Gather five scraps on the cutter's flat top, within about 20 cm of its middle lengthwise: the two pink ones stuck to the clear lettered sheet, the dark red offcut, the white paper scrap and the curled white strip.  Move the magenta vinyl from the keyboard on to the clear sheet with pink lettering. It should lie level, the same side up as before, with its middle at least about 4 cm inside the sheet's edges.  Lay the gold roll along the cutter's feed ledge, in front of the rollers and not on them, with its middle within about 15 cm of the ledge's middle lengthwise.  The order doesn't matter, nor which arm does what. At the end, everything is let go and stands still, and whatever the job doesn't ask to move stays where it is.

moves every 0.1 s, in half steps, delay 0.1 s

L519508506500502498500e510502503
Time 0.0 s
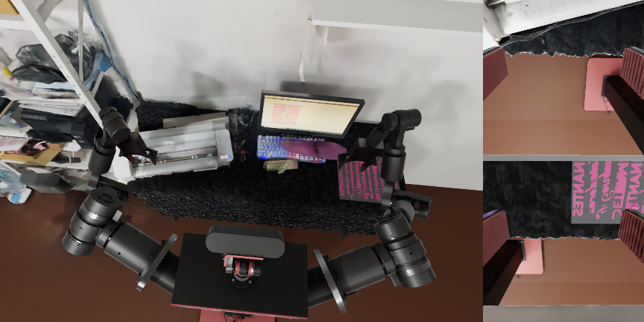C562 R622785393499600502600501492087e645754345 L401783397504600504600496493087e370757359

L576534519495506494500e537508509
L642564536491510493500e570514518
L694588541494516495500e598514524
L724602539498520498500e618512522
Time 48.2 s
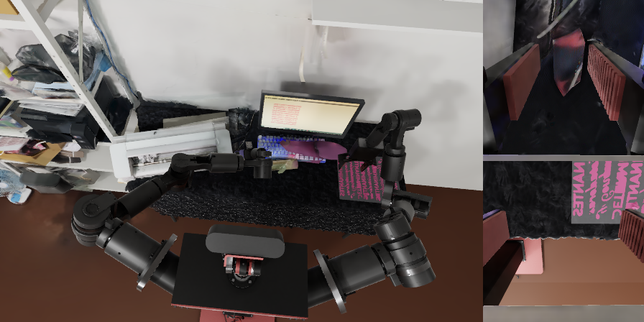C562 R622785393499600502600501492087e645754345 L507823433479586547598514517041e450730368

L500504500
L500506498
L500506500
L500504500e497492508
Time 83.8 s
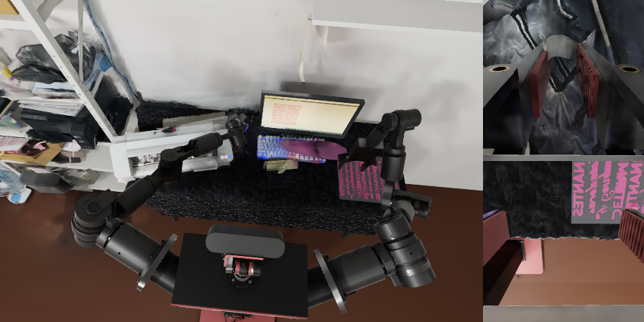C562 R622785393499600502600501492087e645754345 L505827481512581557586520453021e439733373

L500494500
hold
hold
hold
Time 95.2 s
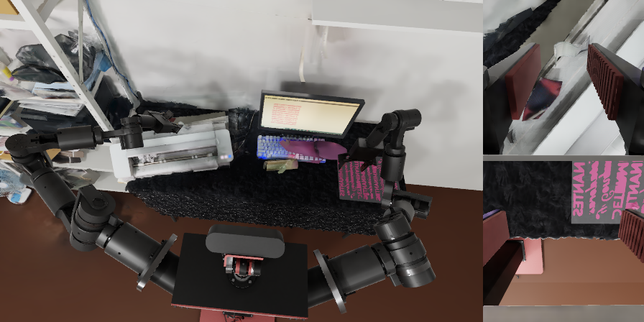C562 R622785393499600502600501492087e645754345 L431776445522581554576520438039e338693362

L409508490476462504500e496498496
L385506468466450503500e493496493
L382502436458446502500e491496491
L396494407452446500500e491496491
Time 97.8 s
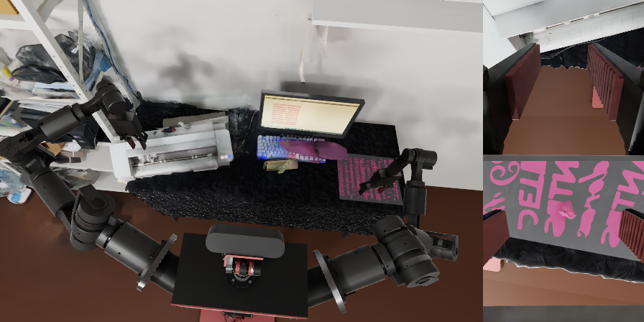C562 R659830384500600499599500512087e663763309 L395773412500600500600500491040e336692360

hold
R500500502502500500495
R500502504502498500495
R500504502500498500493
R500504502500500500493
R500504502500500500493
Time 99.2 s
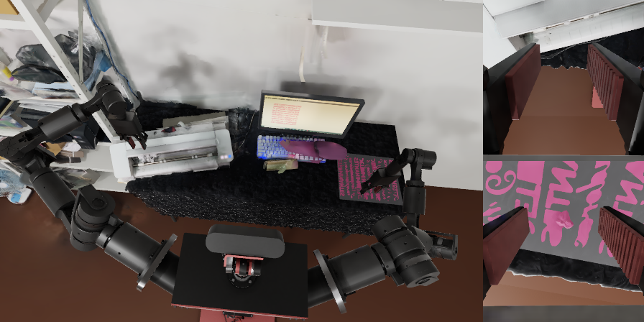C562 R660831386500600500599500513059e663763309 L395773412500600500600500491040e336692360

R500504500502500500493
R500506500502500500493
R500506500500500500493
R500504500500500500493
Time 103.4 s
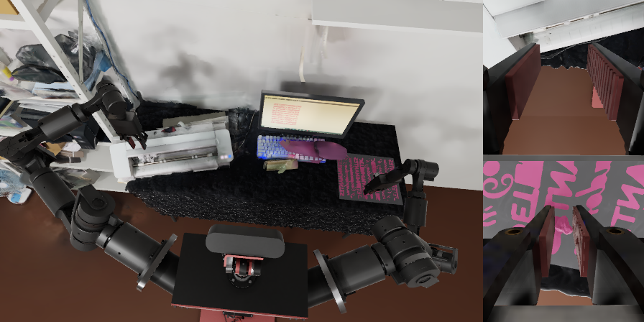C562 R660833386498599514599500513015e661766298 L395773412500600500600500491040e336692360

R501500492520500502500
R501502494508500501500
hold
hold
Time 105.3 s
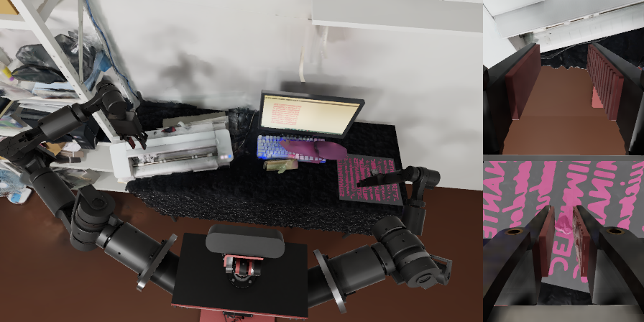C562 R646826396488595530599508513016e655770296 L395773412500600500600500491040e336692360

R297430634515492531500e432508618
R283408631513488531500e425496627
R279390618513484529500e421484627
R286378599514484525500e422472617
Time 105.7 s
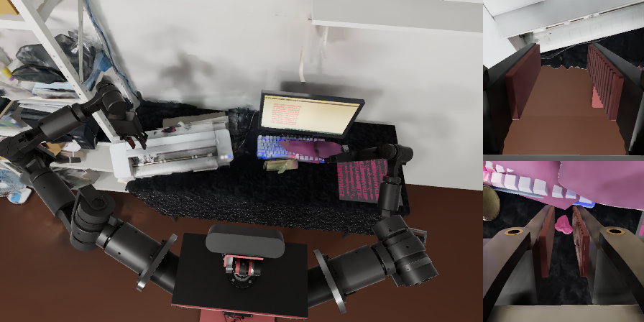C562 R604811422466587536594528521016e641771319 L395773412500600500600500491040e336692360

R306376577512484521500e427466603
R338386554509484515500e437462586
R379410535509488511500e451468562
R427446518506494505500e471480535
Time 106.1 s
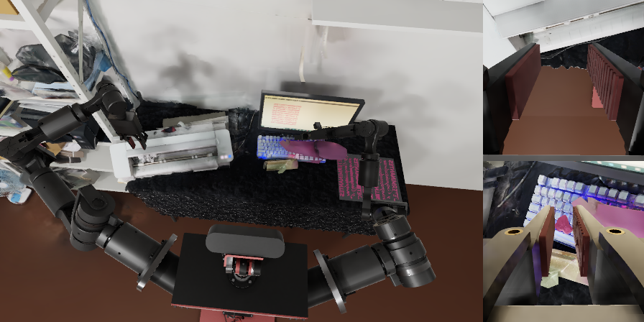C562 R567787437450578539586539533016e628765339 L395773412500600500600500491040e336692360

R472480506e489492515
R494496503
hold
hold
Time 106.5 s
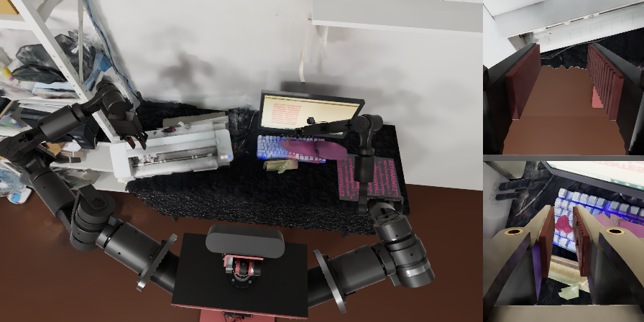C562 R561783438448576539585540535016e624763343 L395773412500600500600500491040e336692360

hold
R490500505500500502500e494498505
R462502521499500506500e477494512
R423504541499502508500e452488522
R384504554499502510500e428482528
R350506555499500510500e409472534
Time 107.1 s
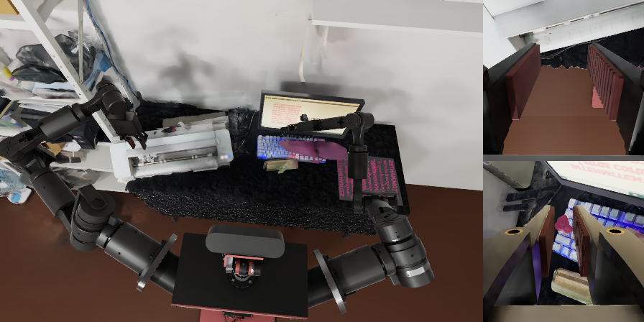C562 R550784445446574539584544534016e617761346 L395773412500600500600500491040e336692360

R320506550501498506500e396462533
R296506536504494502500e388452530
R283502519510488497500e384444524
R283498499513486493500e385438516
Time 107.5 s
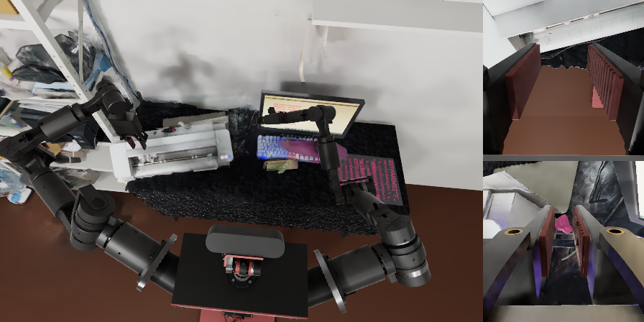C562 R513786455443572540581545536016e596753352 L395773412500600500600500491040e336692360

R294494482517484488500e390434508
R313490472523482486500e402434501
R338486466523484486500e415438495
R371484467523486486500e429444492
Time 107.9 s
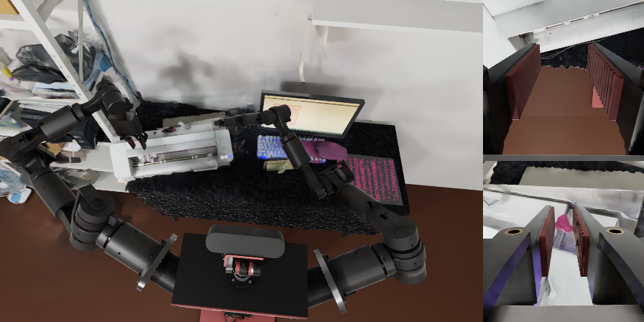C562 R472785452444571543580533550016e575740354 L395773412500600500600500491040e336692360

R407486472519488488500e447458491
R446490483511492493500e469474495
R479496492504496498500e488490497
hold
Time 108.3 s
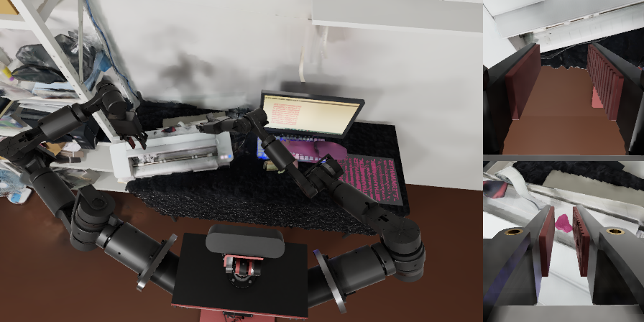C562 R455783447445570547578521559016e565733352 L395773412500600500600500491040e336692360

hold
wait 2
R500508502
R500514502
R500516500
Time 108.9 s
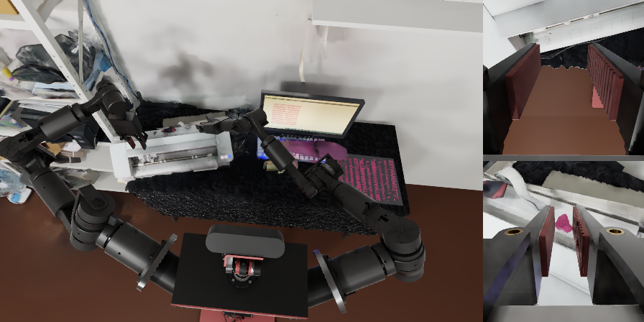C562 R455783447446569547578521559016e565733352 L395773412500600500600500491040e336692360

R500516500
R500514500e513492511
R500514500e515490515
R502512502
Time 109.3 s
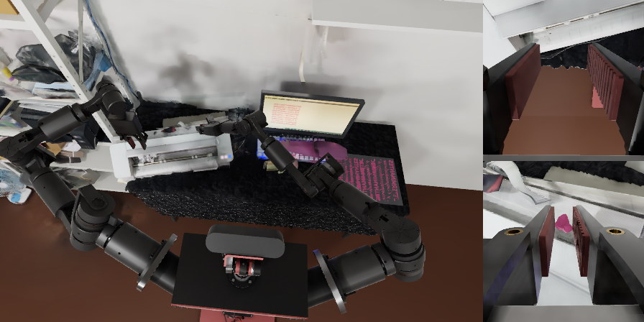C562 R455787447445570547578522559016e566733352 L395773412500600500600500491040e336692360

R500506502
R498506500
R498508500
R498506502
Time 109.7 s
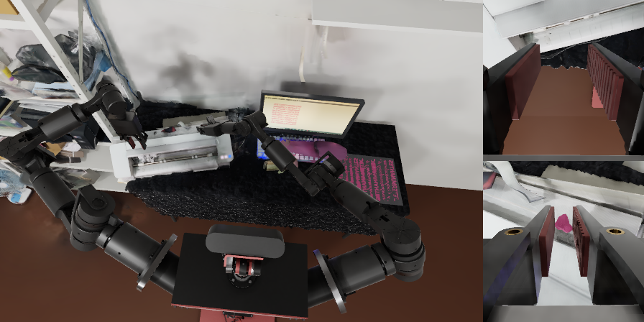C562 R455788448446570547578521559016e567732353 L395773412500600500600500491040e336692360

R498506502e509490509
R498506500e509488511
R500504500
R502504504
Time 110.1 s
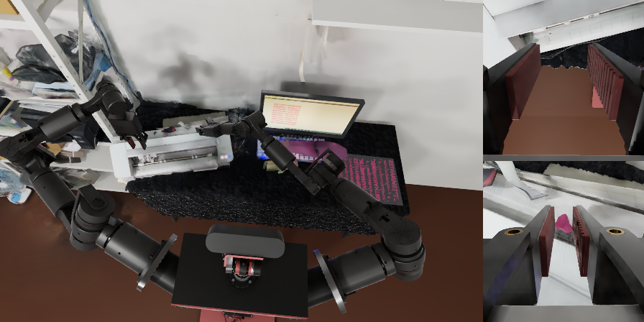C562 R454790447445570547578521559016e567730354 L395773412500600500600500491040e336692360

R500504502
R498506500
R498504500
R500504500
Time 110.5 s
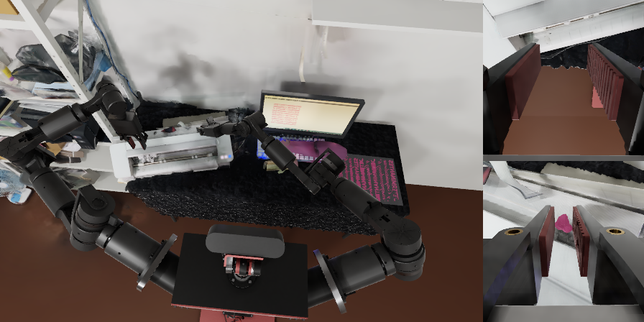C562 R455791448446570547578521559016e567730355 L395773412500600500600500491040e336692360

R498504500e505490508
R498506500e505488510
R500504502
R500504502
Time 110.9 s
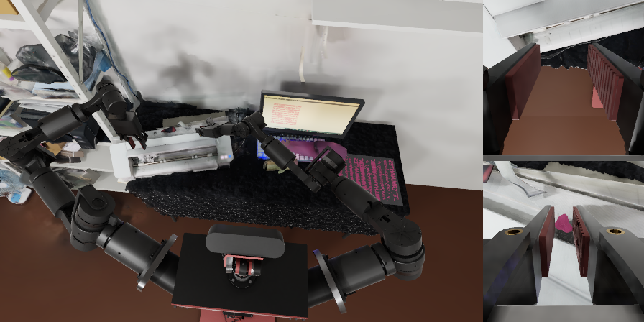C562 R454792448445569547578521559016e568729355 L395773412500600500600500491040e336692360

hold
hold
hold
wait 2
R500502500500500500515
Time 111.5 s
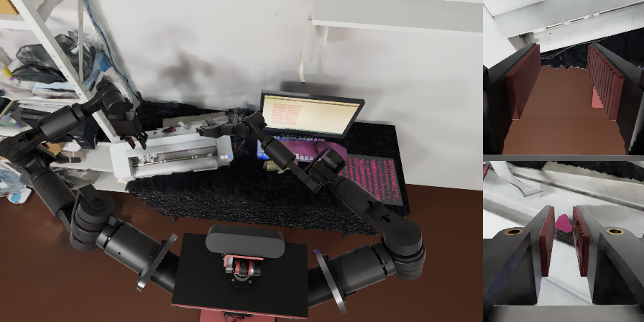C562 R454792448446570547578521559016e568728355 L395773412500600500600500491040e336692360

R500502500500500500515
R500500500500500500512
hold
hold
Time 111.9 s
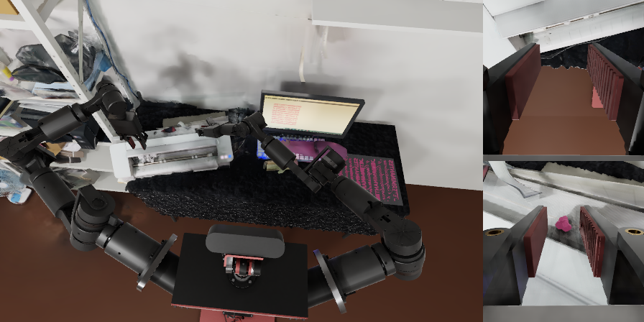C562 R454792448446569547578521559028e568729355 L395773412500600500600500491040e336692360

hold
hold
R509482493
R519466484
R521460486
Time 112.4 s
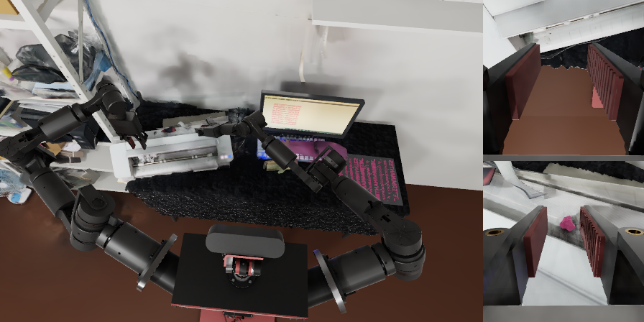C562 R455789447445569547578522559028e569729356 L395773412500600500600500491040e336692360

R521466488
R511480493502500500507
R504494500502500500507
R502502500500500500505
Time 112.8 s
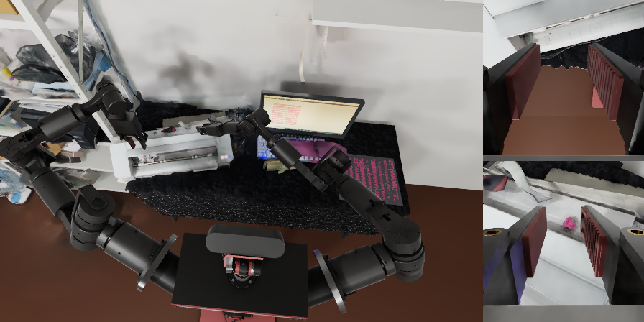C562 R457783445445569547578521559031e575732358 L395773412500600500600500491040e336692360

hold
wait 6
R512500505498502498500e504498504
R548502520492506499500e523502510
R593502536486512499500e550506520
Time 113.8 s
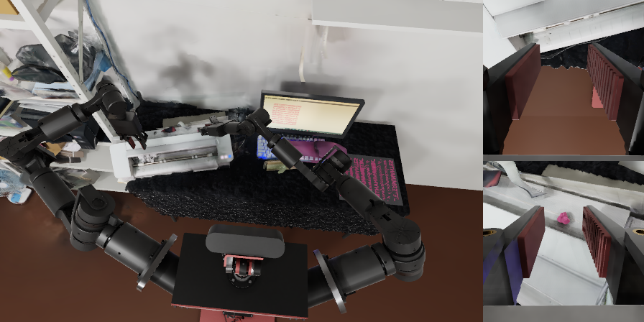C562 R460784445446570547578521558033e577732358 L395773412500600500600500491040e336692360

R641500546480518500500e575510528
R679496547476520498500e597510530
R708486540474522496500e613506528
R727474524476522496500e626502523
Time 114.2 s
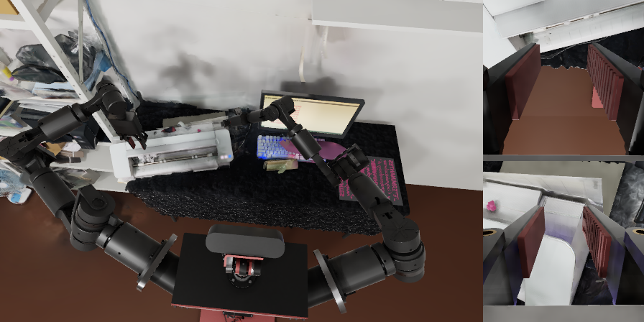C562 R491784453453578541585528544033e593733363 L395773412500600500600500491040e336692360

R737464503477518494500e638496516
R741456483479516490500e639486508
R736448463483514485500e635478500
R720444447486508483500e628472491
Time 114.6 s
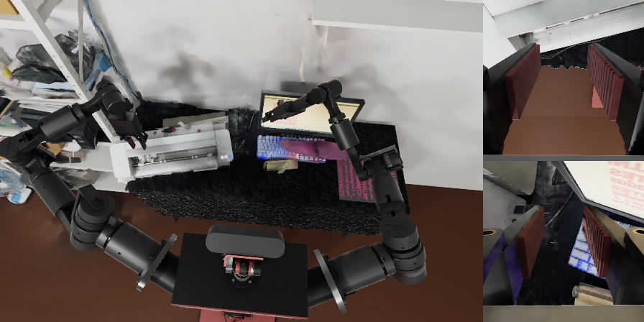C562 R546775450464588531592528526033e622731366 L395773412500600500600500491040e336692360

R699448435488506481500e615468486
R673452431490506481500e599464483
R641458436492504481500e579466483
R606468449495502484500e557472487
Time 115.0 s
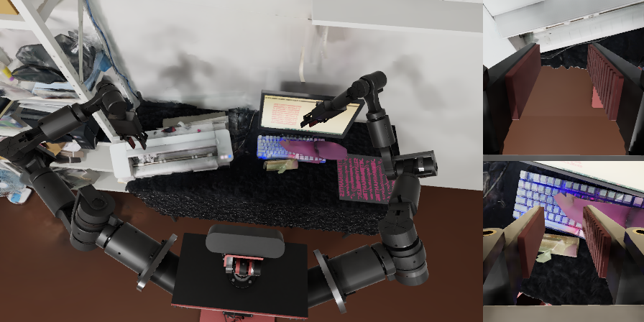C562 R579766437476594525596519521033e641726364 L395773412500600500600500491040e336692360

R562482469497500490500e533482491
R523494488e512492497
R504498498
hold
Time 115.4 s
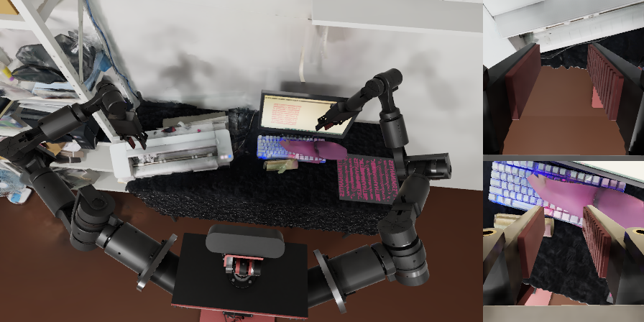C562 R590762432482596523597513520033e649723362 L395773412500600500600500491040e336692360

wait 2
R513514507498502500500e504502498
R548554520492504501500e517512486
R599606532486506499500e532524473
R655654529482512496500e543532460
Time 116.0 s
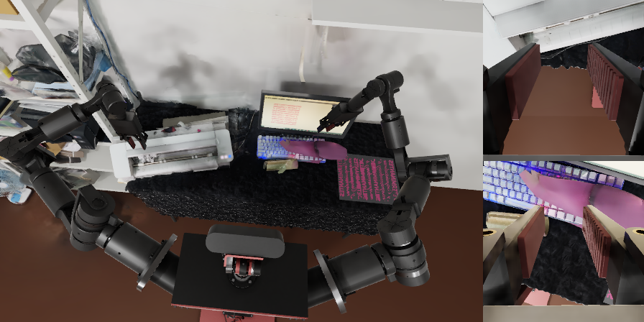C562 R597770434482596519597514520033e651725360 L395773412500600500600500491040e336692360

R704686510481516492500e552534449
R741698481481516486500e555532443
R756690448480516482500e551524445
R744662423480514482500e544518450
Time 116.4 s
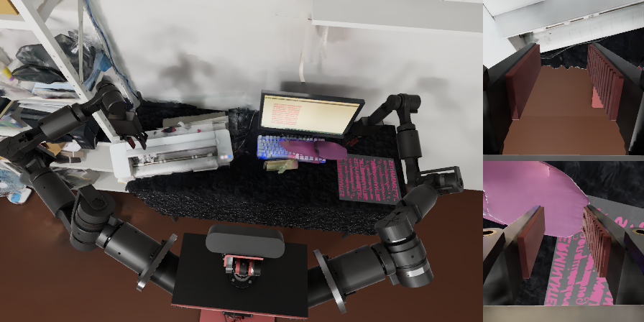C562 R640808435490599508599509511033e661731350 L395773412500600500600500491040e336692360

R702622418485510485500e535510461
R625570441491508491500e522506474
R550526474496504496500e509502489
R510504497
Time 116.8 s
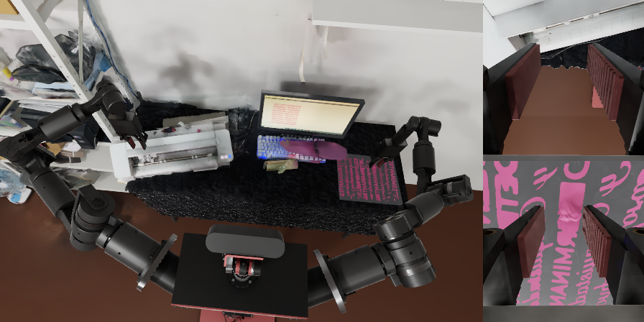C562 R675830421500600499600500504033e667733342 L395773412500600500600500491040e336692360

hold
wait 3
R500502500
R500504500
R502504500
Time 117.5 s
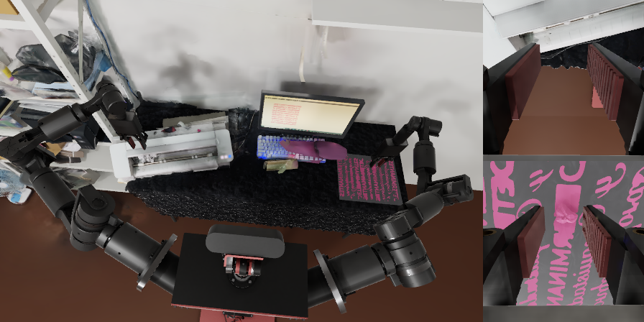C562 R675830422500600500600500504033e667733343 L395773412500600500600500491040e336692360

R502506500
R500506500
R500504500
R502504500
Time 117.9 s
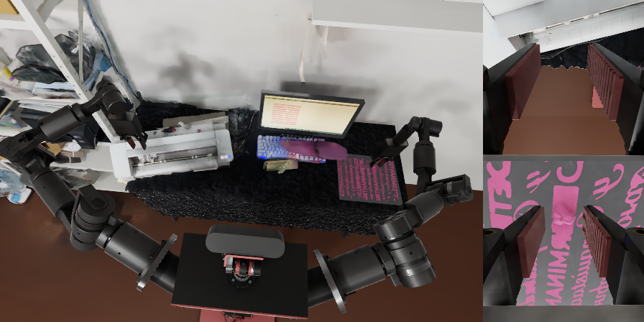C562 R676830422500600500600500504033e667733343 L395773412500600500600500491040e336692360

R502506500
R500506500500502498500
R500506500
R500506500
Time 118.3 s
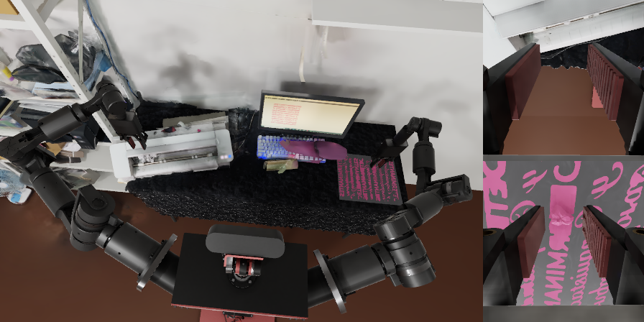C562 R676831422500600500600500503033e667734343 L395773412500600500600500491040e336692360

R500504500
R500504500
R500506500
R500506500
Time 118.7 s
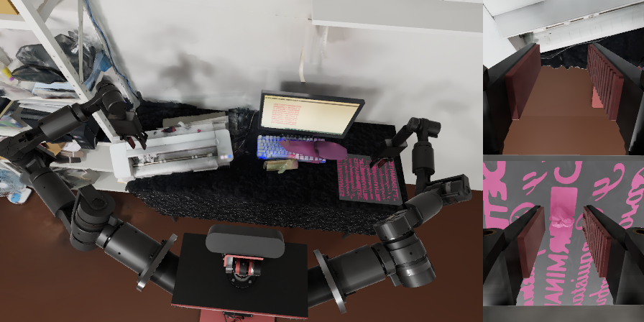C562 R676832422500600500600500503033e667734343 L395773412500600500600500491040e336692360

R500506500
R500506500
R500506500
R498506500
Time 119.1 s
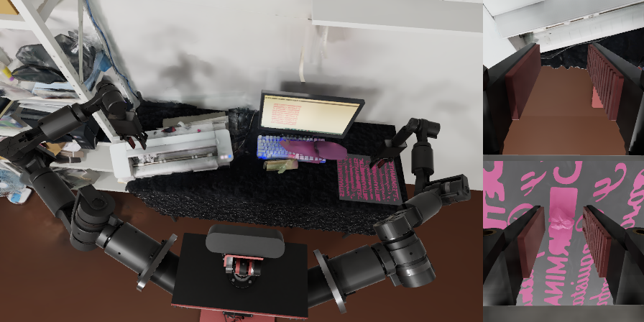C562 R676833422500600500600500503033e666734343 L395773412500600500600500491040e336692360

R498504500
R500504500
R500506500
R500506500
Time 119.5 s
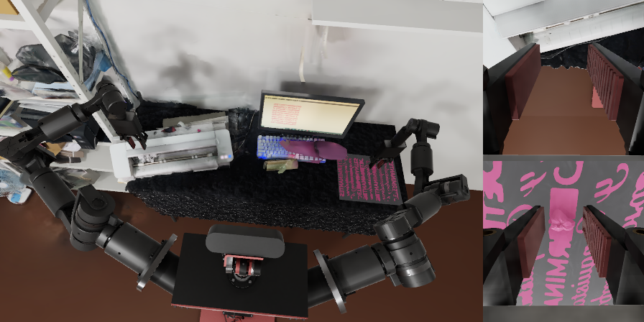C562 R676834422500600500600500503033e666735343 L395773412500600500600500491040e336692360

R500506500
R500500500
R500500500
hold
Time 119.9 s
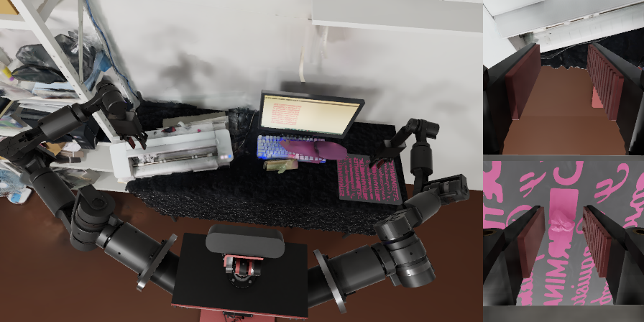C562 R676834423500600500600500503033e665735344 L395773412500600500600500491040e336692360

hold
R500500500
R500496500
R500498500500500500495
R500500500500500500495
R500500500500500500493
R500498500500500500493
R502500498500500500493
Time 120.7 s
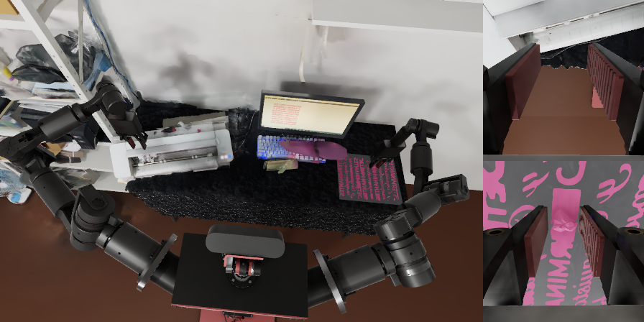C562 R676834423500600500600500504026e665735344 L395773412500600500600500491040e336692360

R500500500500500500493
R500500500500500500493
R502500500500500500493
R500500498500500500495
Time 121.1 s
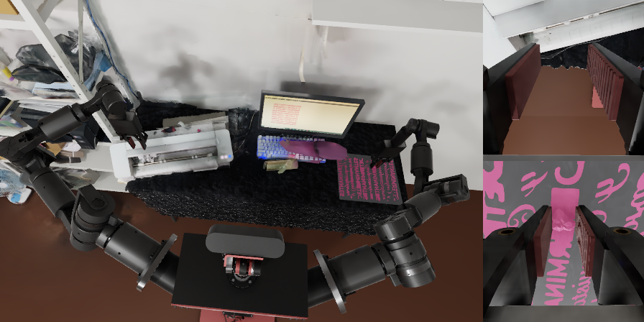C562 R676834423500600500600500504020e666735343 L395773412500600500600500491040e336692360

R498500500500500500495
R502500500500500500506
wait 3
R500498500514500501500
R500498500530500501500
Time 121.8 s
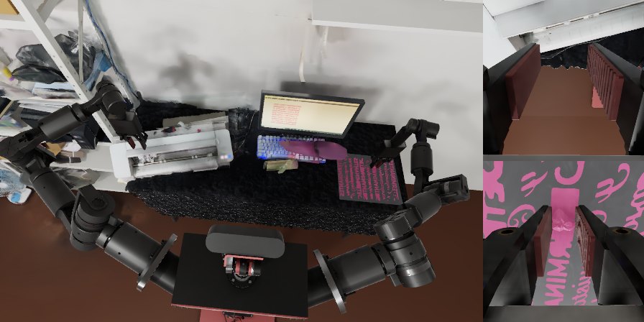C562 R676834423500600502600500503020e667735341 L395773412500600500600500491040e336692360

R505502488532498499500
R507502485528498500500
R505502488518498498500
R503504490506500499500
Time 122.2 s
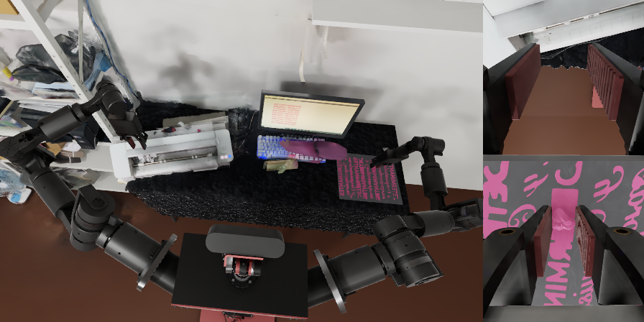C562 R676833423499597524600500503020e678739322 L395773412500600500600500491040e336692360

hold
hold
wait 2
R500488500
R502478500
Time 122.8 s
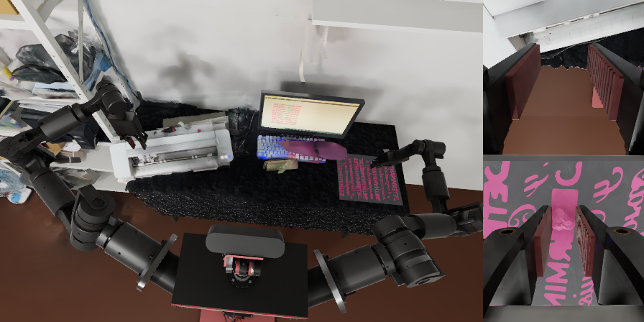C562 R676833422500597525600500503020e680739319 L395773412500600500600500491040e336692360

R502476500
R500476502
R500488500
hold
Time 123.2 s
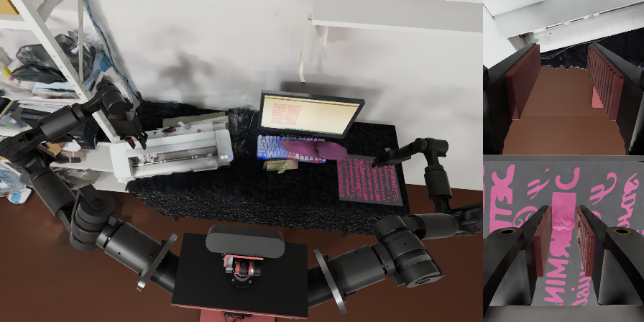C562 R676830421499597525600500503020e681737319 L395773412500600500600500491040e336692360

hold
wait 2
R489480511
R480460520
R470442529
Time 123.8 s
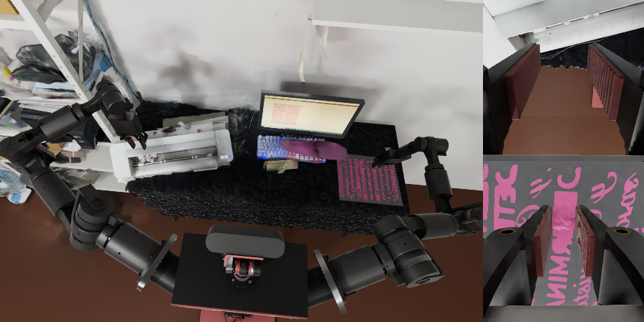C562 R675827422500597524600500503020e681736320 L395773412500600500600500491040e336692360

R465434531
R463430535
R463428535
R463428535
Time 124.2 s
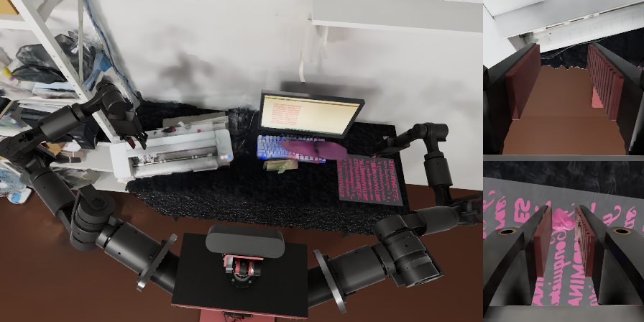C562 R666811430499597525600500503020e680731328 L395773412500600500600500491040e336692360

R463428535
R465428535
R465430535
R470442529
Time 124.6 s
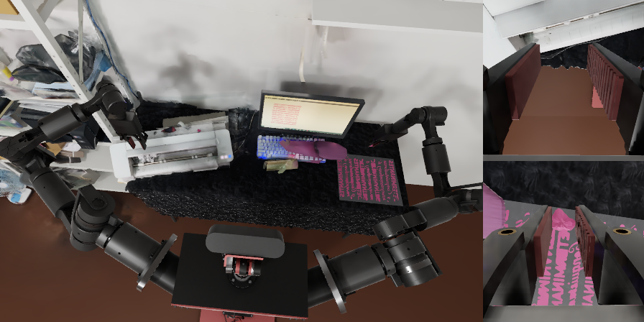C562 R660799436499597525600500503020e677726336 L395773412500600500600500491040e336692360

R476454524
R487476513
R496492504
hold
